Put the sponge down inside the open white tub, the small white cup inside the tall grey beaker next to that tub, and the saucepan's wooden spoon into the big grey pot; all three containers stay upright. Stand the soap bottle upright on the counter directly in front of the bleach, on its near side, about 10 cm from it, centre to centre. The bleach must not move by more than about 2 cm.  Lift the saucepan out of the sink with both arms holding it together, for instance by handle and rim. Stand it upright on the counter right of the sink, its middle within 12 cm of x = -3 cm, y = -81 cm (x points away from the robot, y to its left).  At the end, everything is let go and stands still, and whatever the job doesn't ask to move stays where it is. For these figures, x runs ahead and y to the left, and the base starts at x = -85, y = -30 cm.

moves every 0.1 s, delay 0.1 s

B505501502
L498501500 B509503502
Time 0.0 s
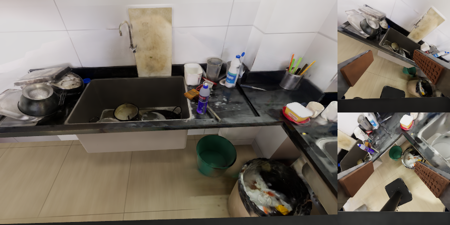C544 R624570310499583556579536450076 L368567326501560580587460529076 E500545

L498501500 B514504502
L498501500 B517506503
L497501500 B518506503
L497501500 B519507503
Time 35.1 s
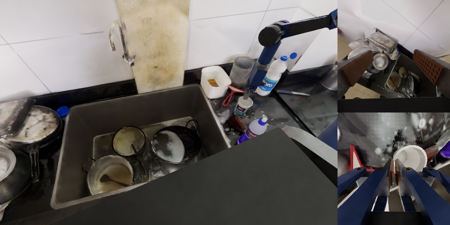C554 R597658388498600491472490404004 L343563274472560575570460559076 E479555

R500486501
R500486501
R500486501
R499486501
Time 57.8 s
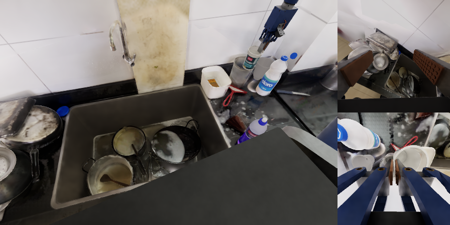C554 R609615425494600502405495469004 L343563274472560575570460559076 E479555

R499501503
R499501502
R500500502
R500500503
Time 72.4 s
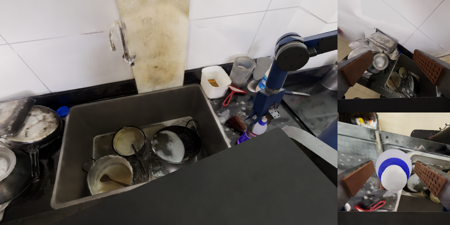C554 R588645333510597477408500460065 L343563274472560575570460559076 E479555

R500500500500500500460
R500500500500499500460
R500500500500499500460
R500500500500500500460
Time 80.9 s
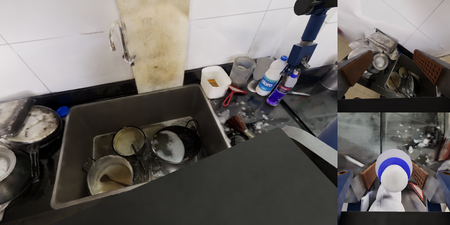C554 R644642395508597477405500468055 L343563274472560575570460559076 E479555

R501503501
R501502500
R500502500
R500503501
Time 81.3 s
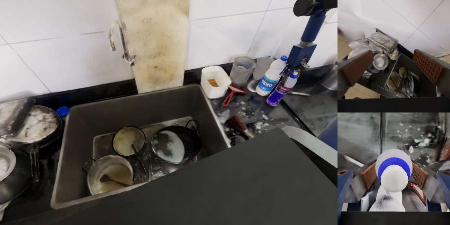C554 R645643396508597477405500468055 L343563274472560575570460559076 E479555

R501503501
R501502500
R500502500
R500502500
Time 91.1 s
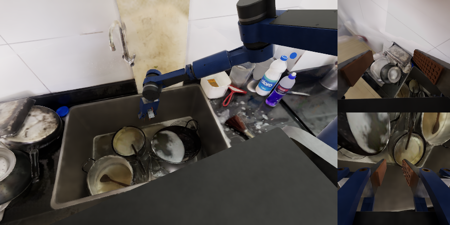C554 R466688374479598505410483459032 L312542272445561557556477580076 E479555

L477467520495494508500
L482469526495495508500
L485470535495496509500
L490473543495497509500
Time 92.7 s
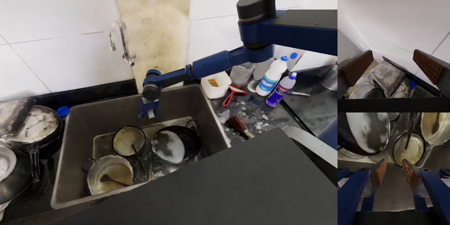C554 R466688374479598505410483459032 L333566370430553548564516575076 E479555

L565602533493508497500
L570608523493508495500
L572608511493508494500
L575609500492507494500
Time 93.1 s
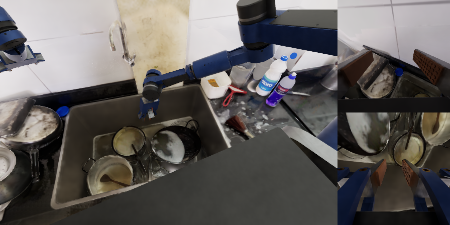C554 R466688374479598505410483459032 L362612382440563550573517566076 E479555

L576605489493506493500
L577600479493506492500
L576594471493506492500
L575585465494505492500
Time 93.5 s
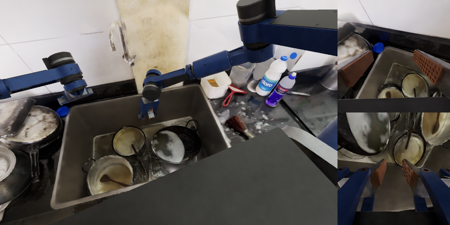C554 R466688374479598505410483459032 L390650377451573549580514559076 E479555

L571574461494504491500
L566566459494503492500
L563558458494503492500
L559549458495503492500
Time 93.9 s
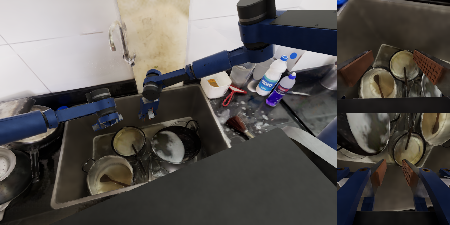C554 R466688374479598505410483459032 L421682361465582544584507554076 E479555

L552541461496502494500
L546533464496501495500
L538525469497501495500
L529518476497501496500
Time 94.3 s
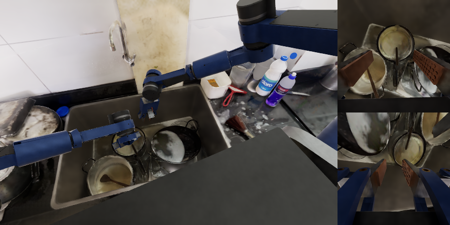C554 R466688374479598505410483459032 L444700344475588539586501551076 E479555

L521512483498501497500
L511506492
L503501498
hold
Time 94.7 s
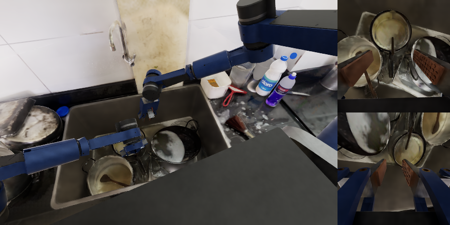C554 R466688374479598505410483459032 L450703339478590538586499551076 E479555

L499499502
L498499502
L498498502
L499499502
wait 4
R499506500 L499505502500500500460
R498512501 L497509504500500500460
R497514500 L497511504500500500469
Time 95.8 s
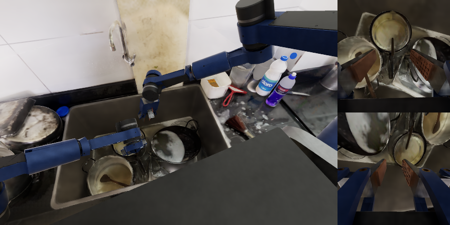C554 R466690374479598505410483459032 L450704340478590538586499551057 E479555

R497514500 L497511504500500500488
R497514500 L498511504
R497514500 L498511504
R497515501 L497513504
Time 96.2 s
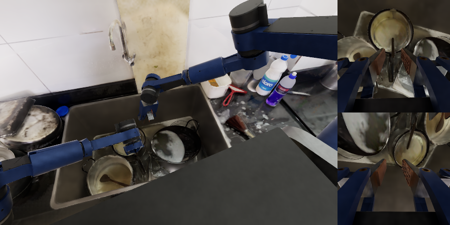C554 R465696375479598505410483459032 L449709342478590538586499551033 E479555

R497515501 L498513504
R497515501 L497512505
R497515501 L497512506
R497515501 L497512506
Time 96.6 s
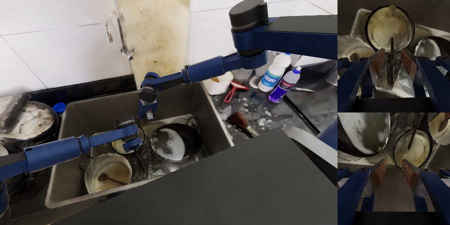C554 R462691374479598505410483459032 L447703342479590538586499550033 E479555

R497516501 L497512505
R497516502 L497513505
R497515502 L497513505
R497515501 L497513505
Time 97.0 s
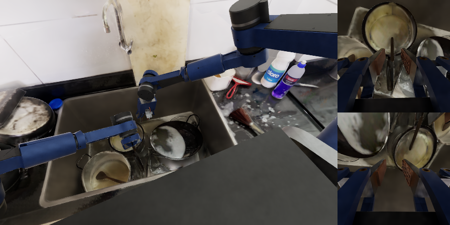C554 R464693377479598505410483460032 L448704347479590538587499550033 E479555

R497515501 L497512505
R497515502 L497512505500499500500
R497515501 L497513505
R497515501 L497513506
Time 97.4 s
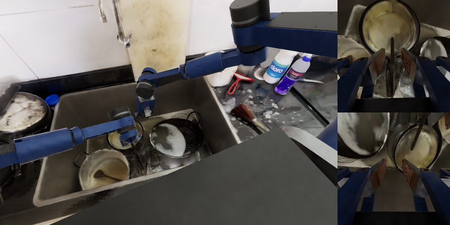C554 R467693376479598505410483459032 L451703347478590538586499551033 E479555

R497515501 L497512505
R497513501 L497510505
R498509501 L498508503
R498509501 L498507503
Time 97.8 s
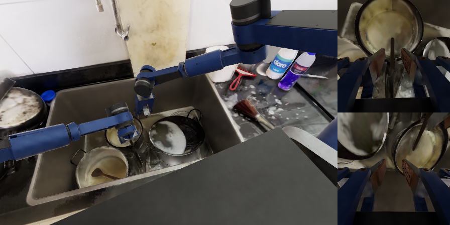C555 R463689373479598505410483460032 L447697346479590538587499550033 E479555

R498509501 L498508503
R498510501 L498508504
R498509501 L499507503
R498508501 L499507503
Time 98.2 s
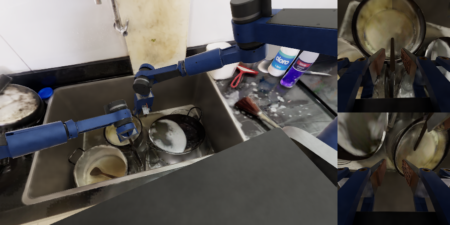C555 R461685375479598505410483459032 L445692349478590538586499551033 E479555

R499507501 L499506502
R499506500 L499505501
R499507500 L499506502
R499505500 L499504501
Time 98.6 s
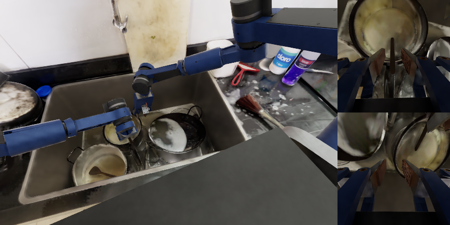C555 R456686374479598505410483459032 L440693348478590538586499551033 E479555

R499505501 L499504502
R499505500 L499503502
R499504500 L499504501
R499504501 L499504501
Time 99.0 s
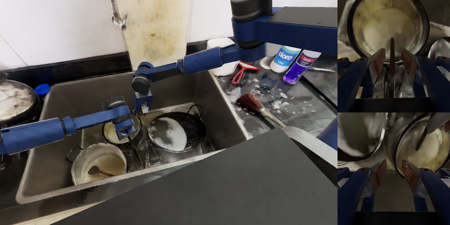C555 R460684374479598505410483460032 L444690349479590538587499550033 E479555

R499503501 L499503501
R499503500 L500503501
R499503500 L500503501
R500503500 L500502501
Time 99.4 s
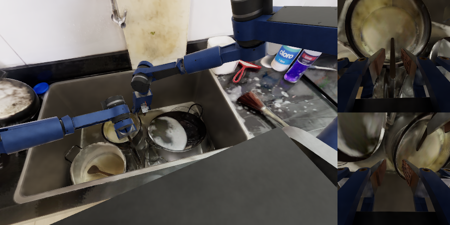C555 R460682374479598505410483460032 L444689349478590538586499550033 E479555

R500503500 L499502501
R499503500 L499502501
R499504501 L500503501
R500505500 L500503501
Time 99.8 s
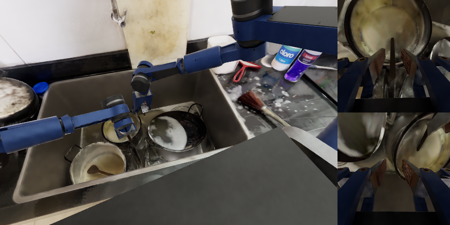C554 R460681379479598505410483459032 L444688354478590538586499551033 E479555

R500503500 L499502501
R499503501 L499503501
R499502500 L500502500
R500503500 L500502501
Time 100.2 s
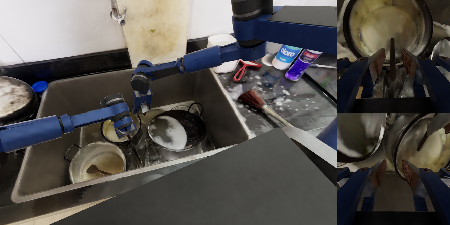C554 R460680379479598505410483459032 L444687354478590538586499551033 E479555

hold
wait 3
L499506502
L497512504
L496513505
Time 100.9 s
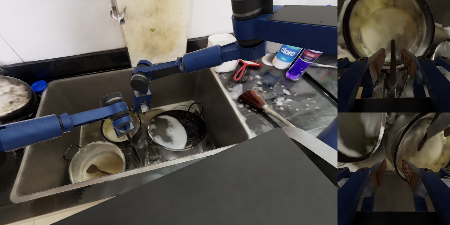C554 R456684379479598505410483460032 L439691356478590538586499551033 E479555

L497513504499500501500
L498514504
L499514504
L499508502
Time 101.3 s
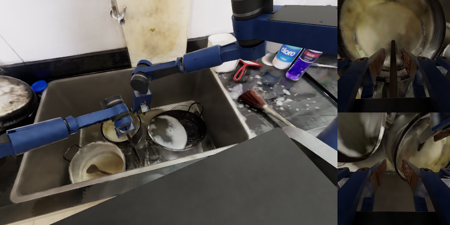C554 R456684379479598505410483460032 L438696358477590538586500551033 E479555

L499506501
L499507502
L499506502
L499504501
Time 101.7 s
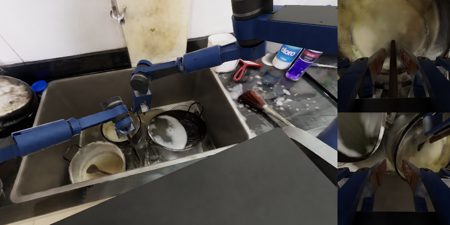C554 R456684379479598505410483460032 L437699359477590538586500551033 E479555

L499502501500501500467
L500501500500501500467
L500501500500500500478
L500501500500500500488
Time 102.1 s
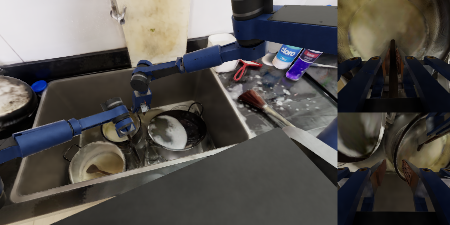C554 R456684379479598505410483460032 L438699359478590538587500550012 E479555

L500501500500500500488
L500501500500500500488
L500498500
L500495500
L500490500
L501487499
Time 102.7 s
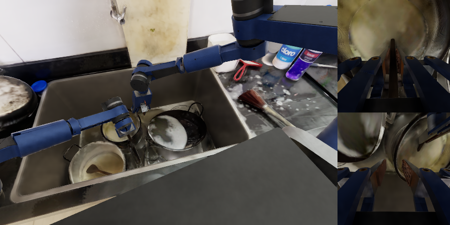C554 R456684379479598505410483460032 L438698358478590538587500550012 E479555

L501486499
L500487499
L500487500
L500487500
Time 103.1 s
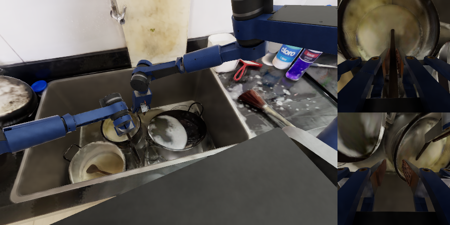C554 R456684379479598505410483460032 L438692357478590538587500550012 E479555

L501486499
L501486499
L500486499
L500487499
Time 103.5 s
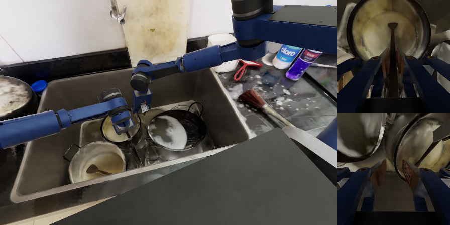C554 R456684379479598505410483460032 L439686357478590538587500550012 E479555

L500487500
L501486499
L501486499
L501487500
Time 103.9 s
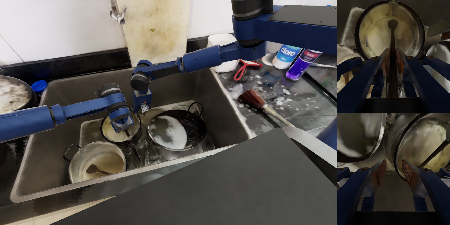C554 R456684379479598505410483460032 L439680356478590538587500550012 E479555

L501487499
L501486499
L500486499
L500487499
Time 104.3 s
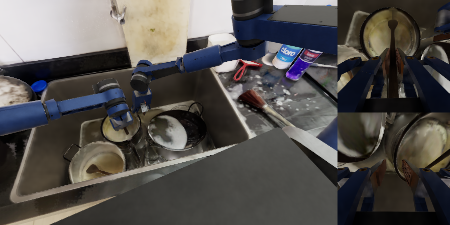C554 R456684379479598505410483460032 L440674355478590538587500550012 E479555

L501486500
L501486500
L501486499
L501486499
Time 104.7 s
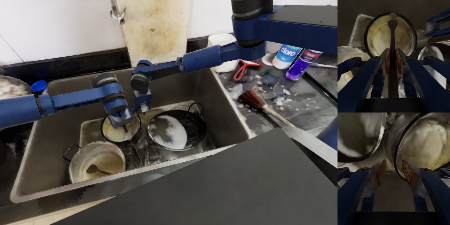C554 R456684379479598505410483460032 L440668354478590538587500550012 E479555

L500486499
L500487499
L500493500
hold
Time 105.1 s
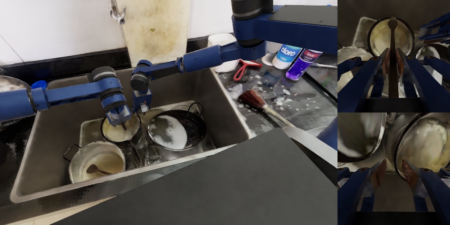C554 R456684379479598505410483460032 L440663354478590538587500549012 E479555

hold
hold
L498500495500497500490
L496500489500494500490
L495501487500494500490
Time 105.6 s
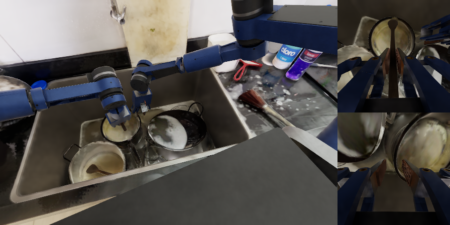C554 R456684379479598505410483460032 L440663352477590537585500553012 E479555

L495501487500494500490
L495501487500494500490
L496501489500495500490
L496501489500495500490
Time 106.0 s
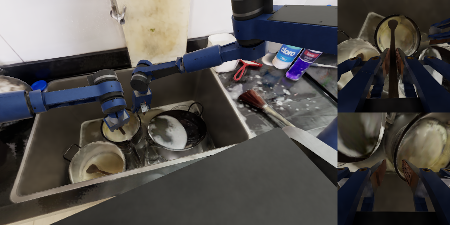C554 R456684379479598505410483460032 L438663346473590535579500561012 E479555

L495501488500494500490
L495501487500494500490
L496501487500494500490
L495501487500494500490
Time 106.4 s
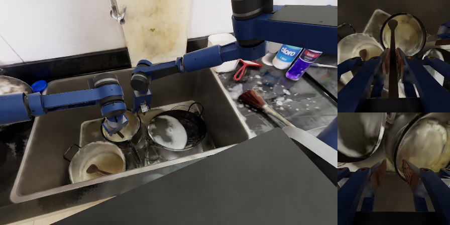C554 R456684379479598505410483460032 L436663342471590532574500567012 E479555

L496501489500495500490
L496501489500495500490
L495501488500494500490
L495501487500494500490
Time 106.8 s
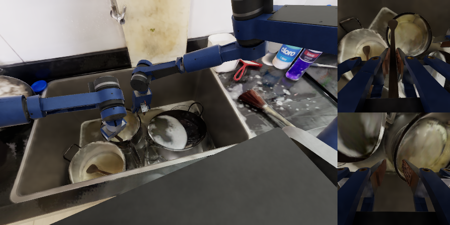C554 R456684379479598505410483460032 L433663336467590530567500574012 E479555

L495501487500494500490
L495501487500494500490
L496501489500495500490
L496501489500495500490
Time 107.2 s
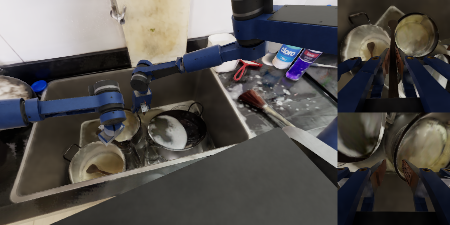C554 R456684379479598505410483460032 L432663331465590527561500579012 E479555

L495501488500494500490
L495502487500494500490
L495502487500494500490
L495501486500494500490
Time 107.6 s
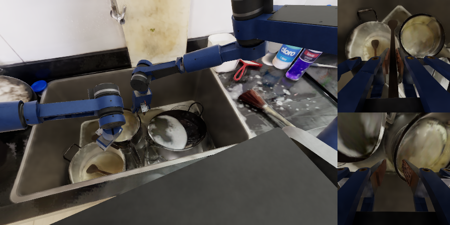C554 R456684379479598505410483460032 L429663325463590523552499585012 E479555

L496501489500495500490
L496504490500495500490
L496507489500495500490
L496508489500495500490
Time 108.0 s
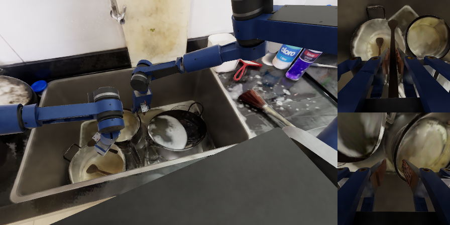C554 R456684379479598505410483460032 L428665320461590520545499589012 E479555

L497507491499496500490
L499509495
L499513497
L499515497
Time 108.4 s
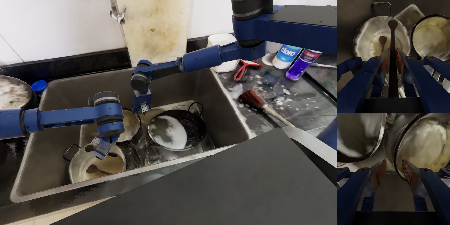C554 R456684379479598505410483460032 L426668318460590518542500591012 E479555

L499514496
L499512496
L500513498
L500514500
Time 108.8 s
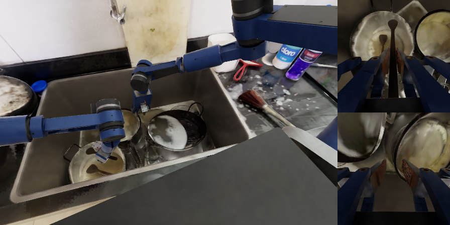C554 R456684379479598505410483460032 L425674317460590518541500591012 E479555

L500515499
L500515499
L500515499
L500513499
